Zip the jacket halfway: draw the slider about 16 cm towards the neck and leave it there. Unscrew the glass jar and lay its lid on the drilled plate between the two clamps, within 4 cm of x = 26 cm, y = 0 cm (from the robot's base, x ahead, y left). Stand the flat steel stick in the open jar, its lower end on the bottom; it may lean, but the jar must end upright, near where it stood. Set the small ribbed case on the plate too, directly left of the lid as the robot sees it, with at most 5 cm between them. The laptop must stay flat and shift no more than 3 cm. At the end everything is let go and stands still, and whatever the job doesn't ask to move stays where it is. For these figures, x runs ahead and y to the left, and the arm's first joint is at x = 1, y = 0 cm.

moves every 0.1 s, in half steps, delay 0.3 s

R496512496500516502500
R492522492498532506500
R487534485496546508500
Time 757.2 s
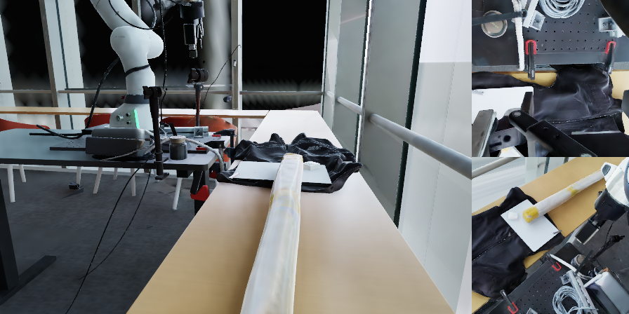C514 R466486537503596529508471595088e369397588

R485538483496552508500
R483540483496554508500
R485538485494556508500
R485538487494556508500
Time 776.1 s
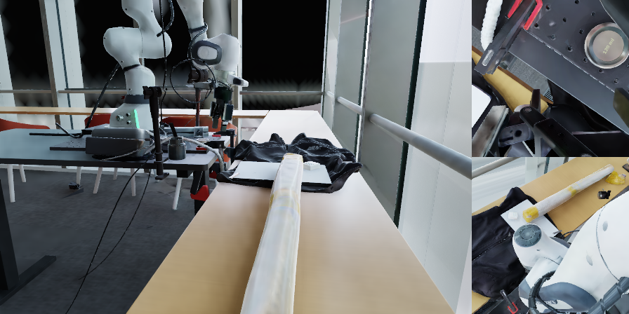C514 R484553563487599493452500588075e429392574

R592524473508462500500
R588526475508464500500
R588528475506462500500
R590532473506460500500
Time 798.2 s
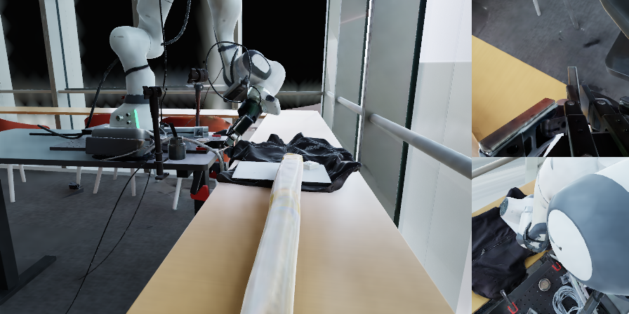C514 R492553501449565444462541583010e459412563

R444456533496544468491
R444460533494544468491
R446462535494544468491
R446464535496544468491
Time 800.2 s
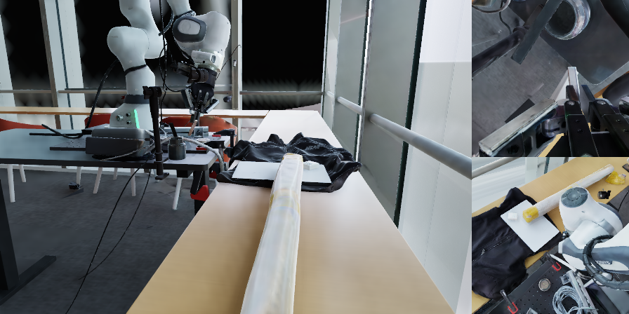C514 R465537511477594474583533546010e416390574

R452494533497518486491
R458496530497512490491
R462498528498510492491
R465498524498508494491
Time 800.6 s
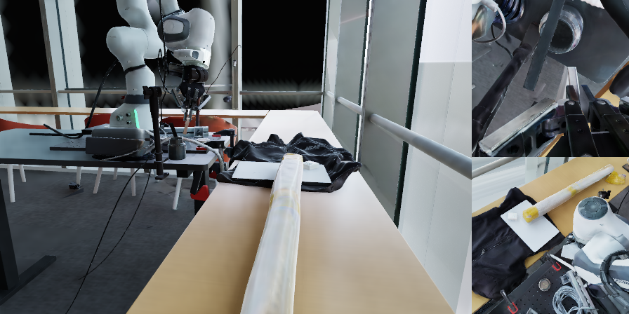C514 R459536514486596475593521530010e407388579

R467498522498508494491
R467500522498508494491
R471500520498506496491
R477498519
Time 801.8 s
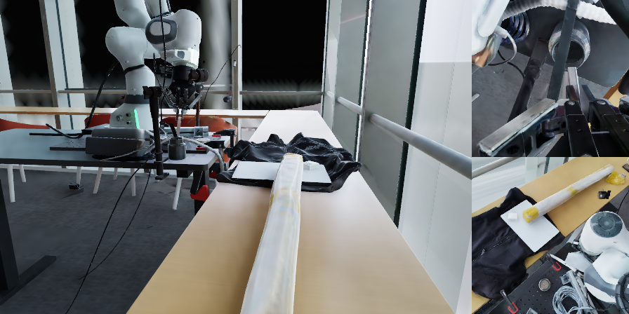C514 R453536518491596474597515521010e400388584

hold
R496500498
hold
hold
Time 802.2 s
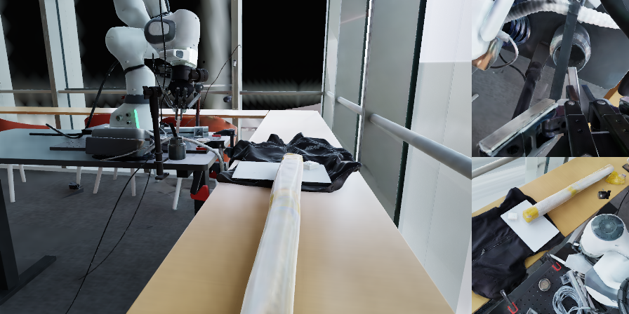C514 R452536519491596474597514521010e398388585

hold
hold
hold
hold
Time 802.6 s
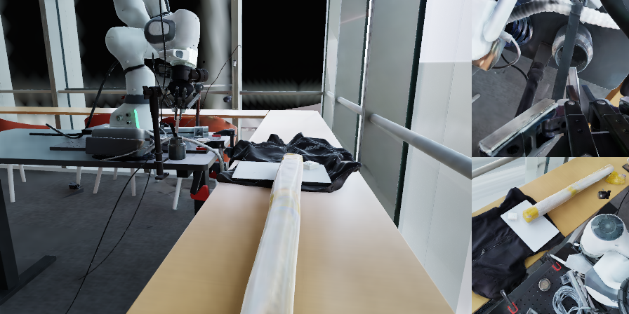C514 R451536519490596474597515520010e398388585

hold
hold
R502500498
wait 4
R500520502
R500538504
R500552506
R502558506
R506554506
R510542507
R512536507
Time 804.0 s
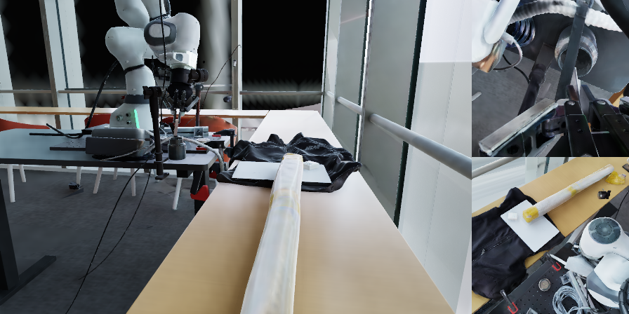C514 R450539519489596473596517521010e402388582

R512530507
R510528507502502494491
R510524507502502494491
R510526509504502494491
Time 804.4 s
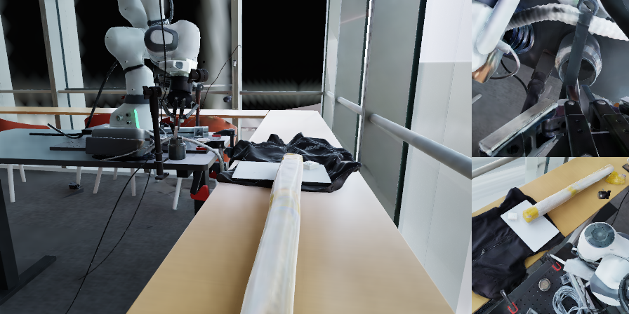C514 R450544519488596473596518521010e408389576

R511526511504502494491
R511526511504502494491
R511520511502502494491
R512516509502502494491
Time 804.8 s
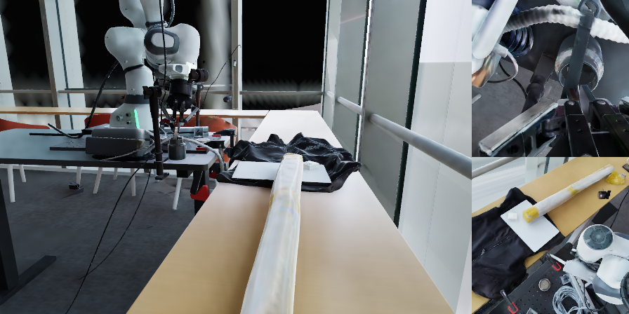C514 R449547519489596473596518521010e412389573

R511512511504502494491
R511508511504502494491
R511506511504502494491
R511506511504502494491
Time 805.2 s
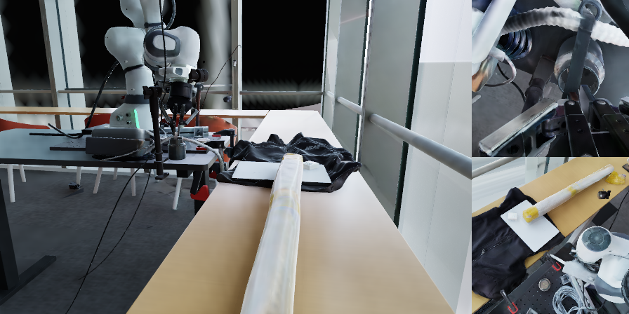C514 R449549519489595473596518521010e414390571

R507506510
R506506508
R502504504
hold
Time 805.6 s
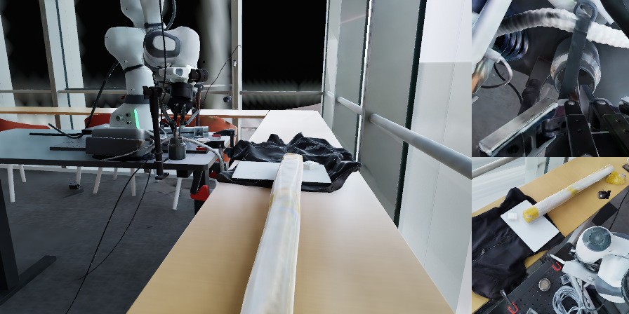C514 R450549519490596473596516521010e414390570

hold
hold
hold
R500498500500500500514
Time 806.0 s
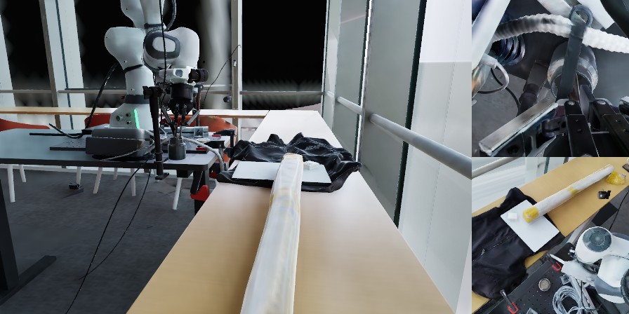C514 R451550520491596475597515521010e415390570

R500498500500500500509
R500498500500500500509
hold
hold
hold
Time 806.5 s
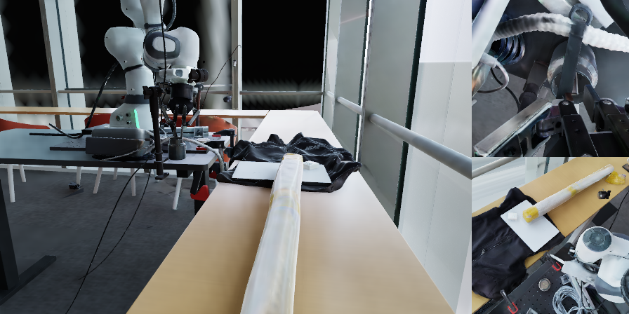C514 R451550520491596475597515521018e415390570

hold
hold
hold
hold
hold
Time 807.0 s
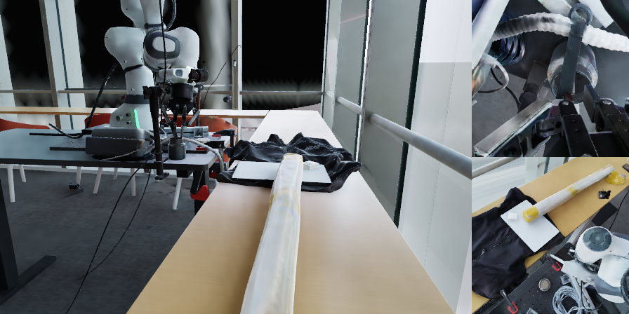C514 R451550520491596475597515520018e415390570

R500496500
R502470500
R506444500
R526436505500484504500
R541436512500472508500
R561458520503462510500
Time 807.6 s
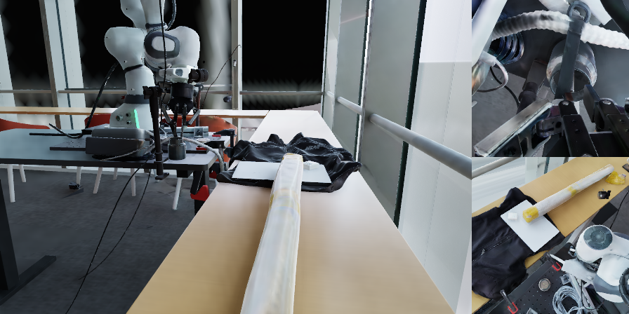C514 R452549519491597476597514520018e414390571

R573480518505456512500
R553496513505466512500
R560506503505464514500
R568512500505460516500
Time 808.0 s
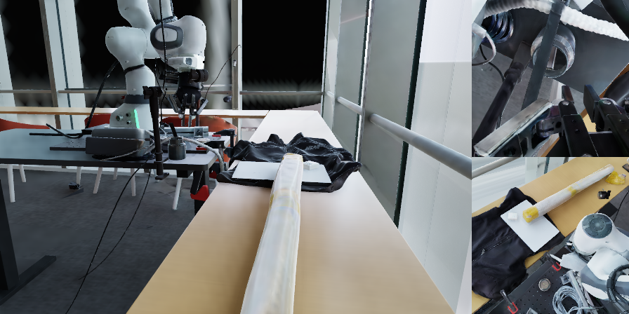C514 R460541520493597476593515533018e409388578

R556514497505468514500
R566518498505466516500
R574520498505462516500
R560518495505470514500
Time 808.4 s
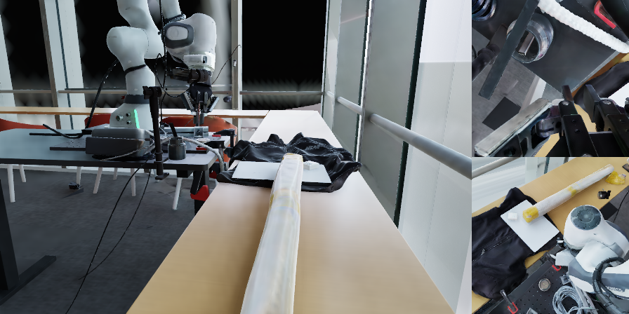C514 R470539522495597477585517550018e411389577

R568520496505466516500
R574522496505462516500
R560518495505470514500
R568520498505466516500
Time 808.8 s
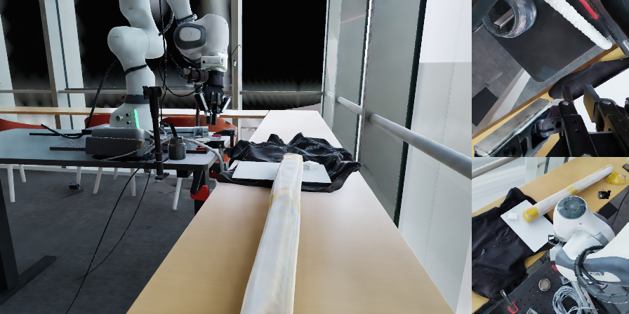C514 R480540523495597478574518565018e418390575

R574520496505462516500
R560518495505470514500
R570520496505466514500
R576520498505462516500
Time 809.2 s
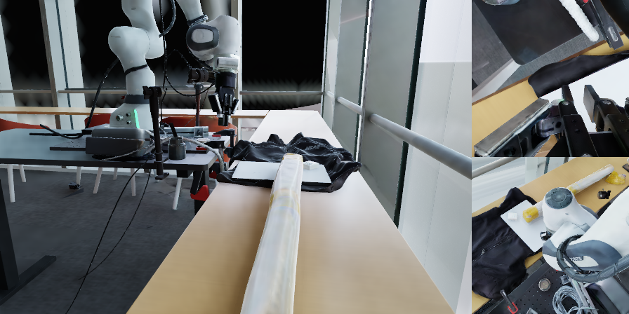C514 R490541524494598480560520577018e426392572

R562518498505470514500
R570520498505468514500
R578520499505462516500
R562518496505470514500
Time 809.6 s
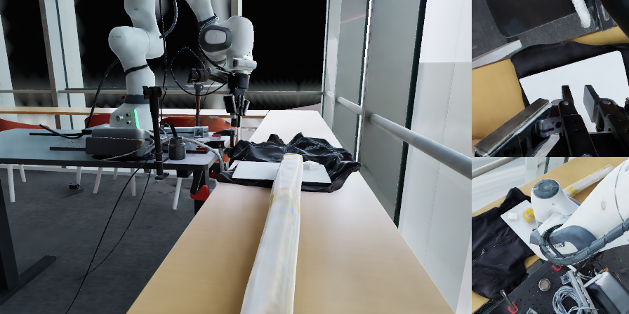C514 R500542524494598481544520587018e432394571

R570520496505466514500
R578522497507462514500
R562520496505470514500
R570522494505468514500
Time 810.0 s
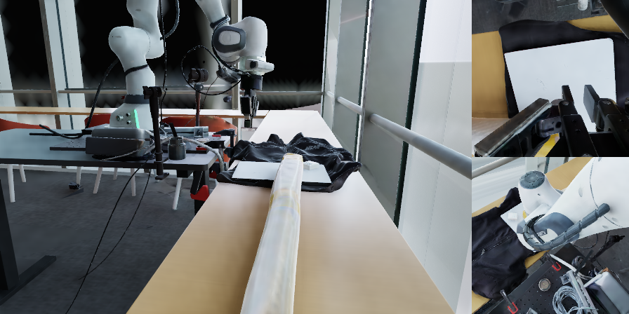C514 R511543525493598482528519594018e439397569

R579526493507462514500
R562524494505470512500
R571530490505468514500
R575534488507462514500
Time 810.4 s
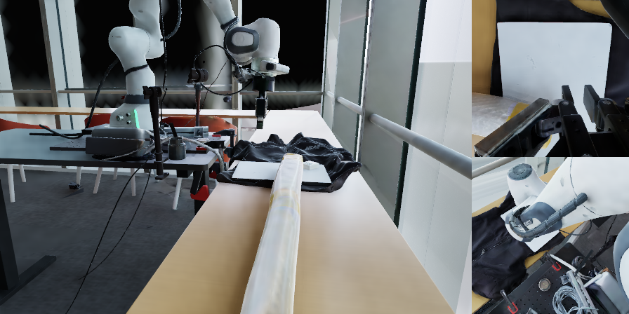C514 R521544526491598483509517598018e445401567

R561530487505472512500
R567536484505468514511
R573542482507464514511
R557536483505470512508
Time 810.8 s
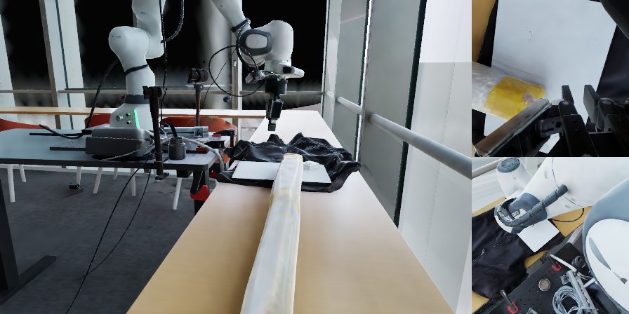C514 R531546526490598484490515598018e452406565

R565544480505468512515
R570550476507464514514
R555542477505472512511
R560546473505470512517
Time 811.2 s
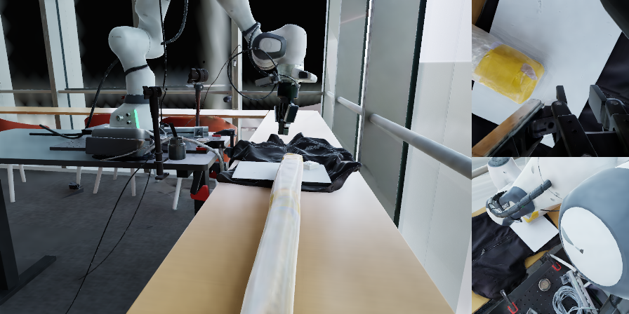C514 R540550526489598485473511596031e458412562

R556548473505470512514
R556546473503470512511
R541538476501478510500
R535536476502482508515
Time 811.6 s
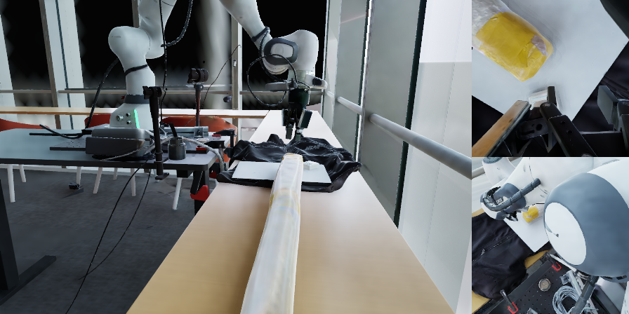C514 R548555524487598486457507590051e464420559

R531532478500484508515
R527528478500484508511
R525526477500486508500
R521524479498486508500
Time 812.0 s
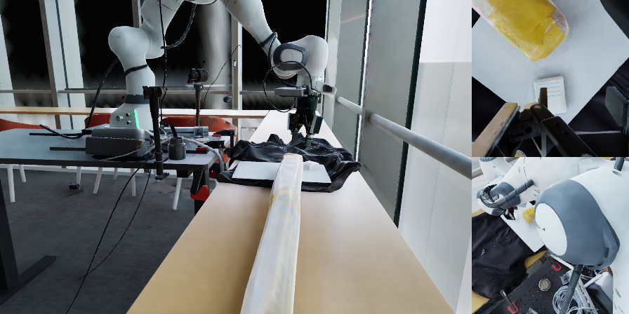C514 R555559523486598487447503585066e468427557

R519524479498488508500
R517524479498488508500
R517524479498490508500
R513522479496492506500
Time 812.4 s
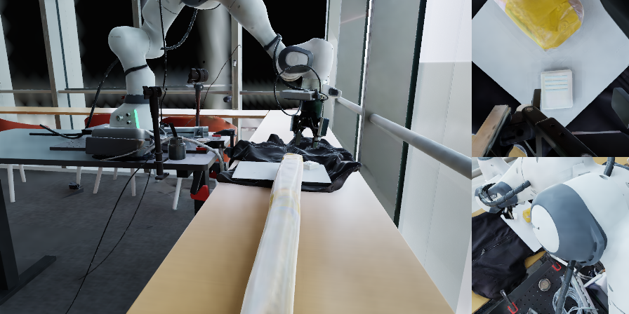C514 R558561522485598488441501581073e471431556

R509518480496494506500
R503514482496496506500
R501510484496496506500
R499508484496498506500
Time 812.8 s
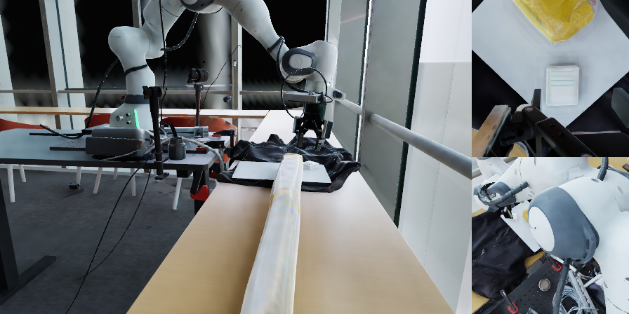C514 R561563522485598488438500578073e472434555

R497508484496498506500
R499510486
R501508490
R500506496
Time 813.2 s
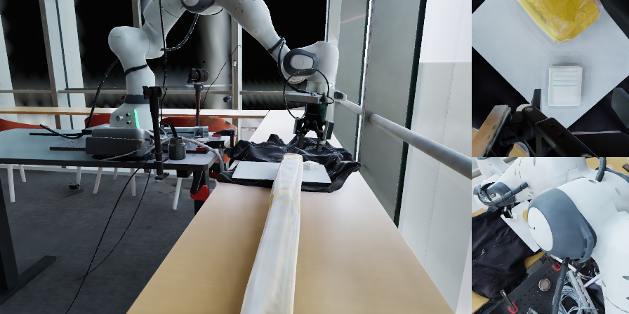C514 R561563521484598488437499577073e473435555

hold
hold
R500496502
hold
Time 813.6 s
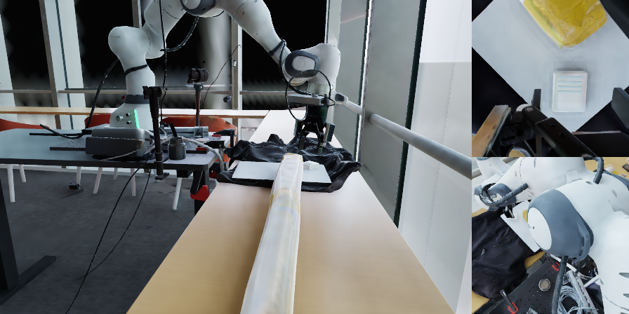C514 R561565519482597487436499577073e473437554

hold
hold
hold
hold
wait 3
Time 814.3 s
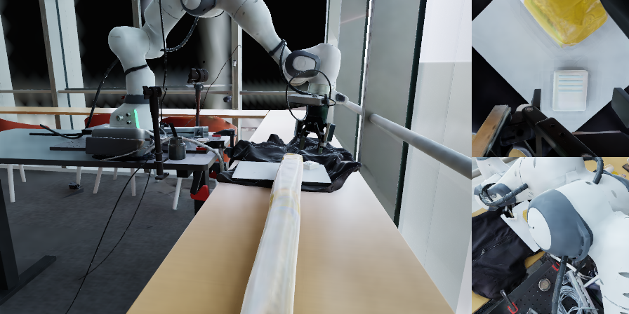C514 R561565519482598487436499577073e474437554

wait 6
R500518502
R502534502
R506544500
R508552500
R512552497
R518548495
R523542491498500494500
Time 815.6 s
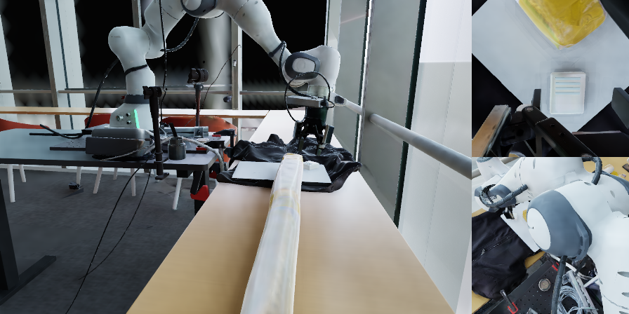C514 R560567520481597487436498577073e474438554

R525534489496500494500
R523532489496500494500
R523532489496500496500
R521534489
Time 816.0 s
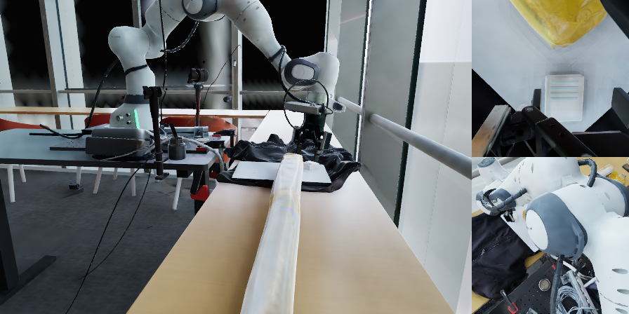C514 R559572521480597488437497577073e475441554

R521532487
R521528487
R521522487496500494500
R521518487496500494500
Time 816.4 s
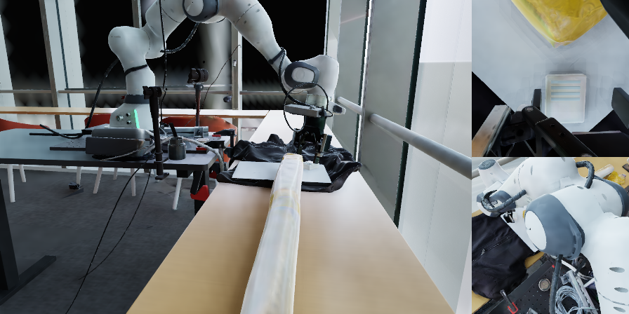C514 R559574521480597488437497578073e475442554

R521518487496500496500
R519518487496498496460
R517516491498498496460
R512512495498500498460
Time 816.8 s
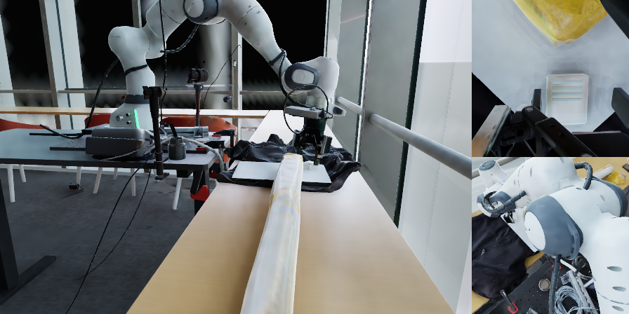C514 R560575521481597487437498578073e476444554

R506506496500500498460
R504500498500500500469
R500500500502500500478
R498500500502500500478
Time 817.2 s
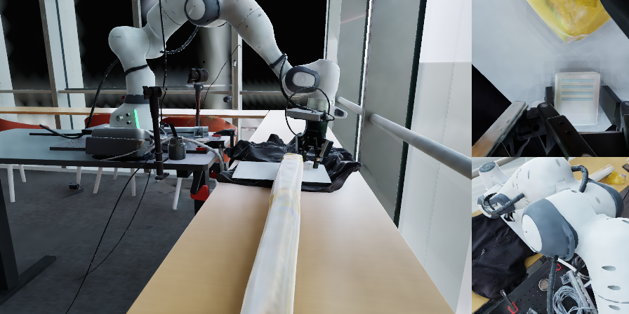C514 R562577520482597486437500577047e477446554

R496500502502500500478
R496500502
R496500502
R496500502
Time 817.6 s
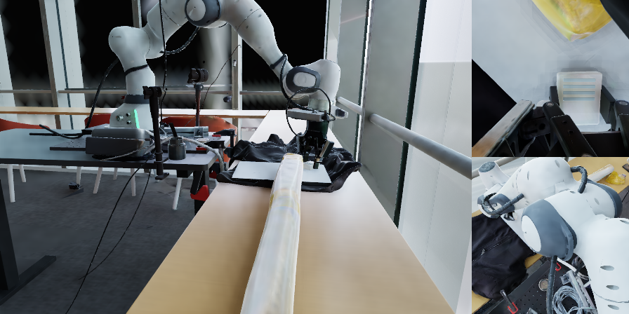C514 R562577519483597486437500578043e477446554

R496500502
R496500502
R496500502
R496500502
R496500502
R498500502
R498500502
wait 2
R496472504
R494446506
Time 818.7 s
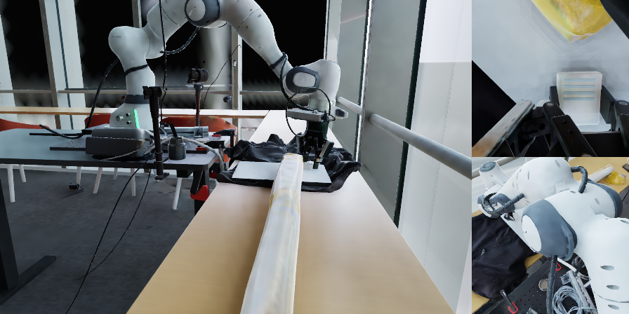C514 R562577519483598486437500578043e477446554

R471432520500506500490
R450422537500512502490
R433424548500518502490
R421434558498522502490
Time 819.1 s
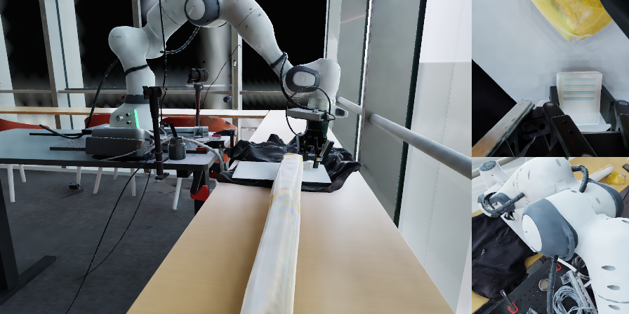C514 R562575519483598487437500578043e476444554

R412446565498526500490
R408456569496526500490
R427464556496522498490
R429464554496522498490
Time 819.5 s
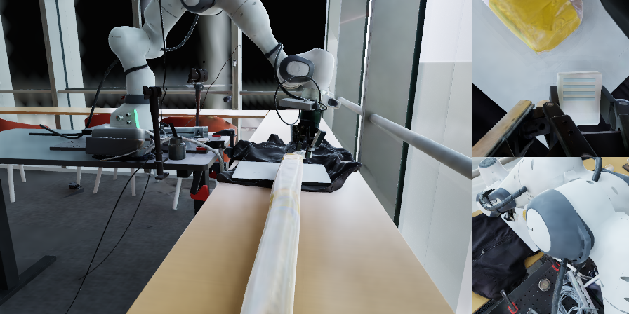C514 R555568524481598489442498582043e472434556

R427462554496522498490
R419460557496526498490
R435464546496520498490
R433462548496520498490
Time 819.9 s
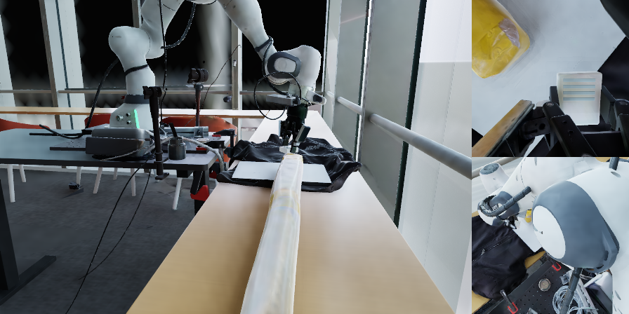C514 R544565532480598491451498587043e468425559

R431462552494522498490
R423462558494526500490
R437466546494520500490
R435466546496522498490
